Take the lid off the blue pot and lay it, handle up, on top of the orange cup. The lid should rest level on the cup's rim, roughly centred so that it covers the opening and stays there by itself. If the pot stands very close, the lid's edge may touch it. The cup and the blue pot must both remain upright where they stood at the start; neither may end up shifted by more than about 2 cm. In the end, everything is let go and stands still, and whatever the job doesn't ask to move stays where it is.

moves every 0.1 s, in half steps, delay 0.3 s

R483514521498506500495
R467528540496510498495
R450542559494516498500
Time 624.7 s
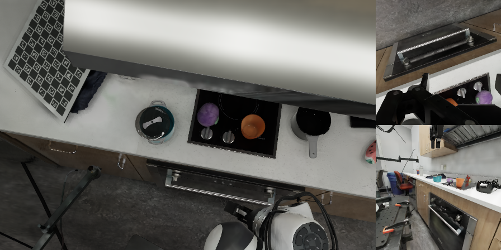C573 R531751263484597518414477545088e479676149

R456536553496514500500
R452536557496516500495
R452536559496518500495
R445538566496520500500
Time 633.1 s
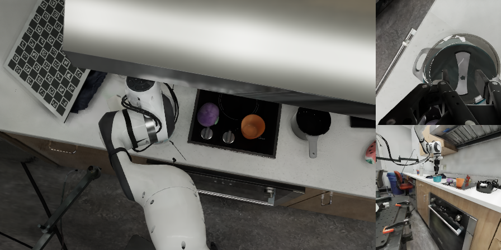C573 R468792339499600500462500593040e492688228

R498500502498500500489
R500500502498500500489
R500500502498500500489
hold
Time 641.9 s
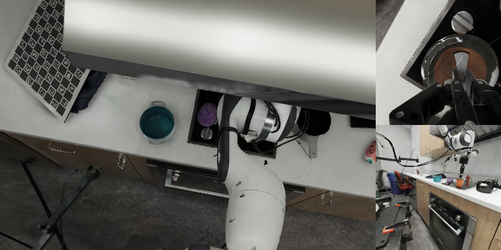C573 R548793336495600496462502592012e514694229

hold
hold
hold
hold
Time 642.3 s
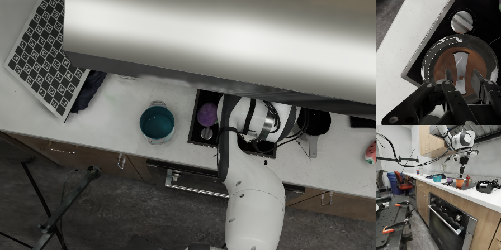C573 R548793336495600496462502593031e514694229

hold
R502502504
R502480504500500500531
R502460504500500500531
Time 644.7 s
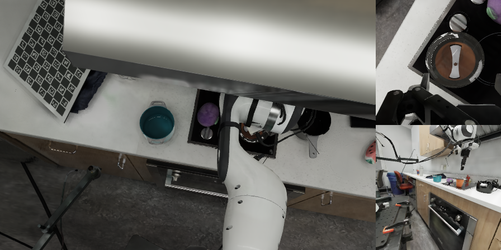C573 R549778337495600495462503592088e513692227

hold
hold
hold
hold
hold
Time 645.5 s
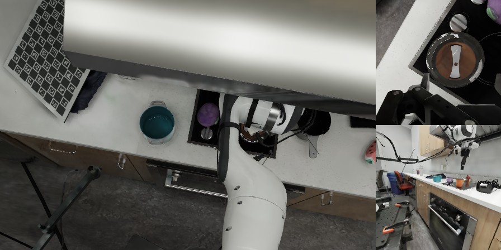C573 R549778337495600495462503592088e513692227

done
